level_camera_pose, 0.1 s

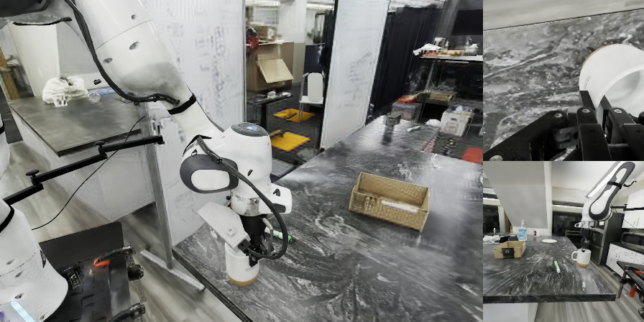R 13 515 478, 1 100 1, -61 0 79, 9. Camera 611, -1 45 89, 100 2 0
R503629369501600501439500579009

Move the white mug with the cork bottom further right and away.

R507622368500600500439500579000
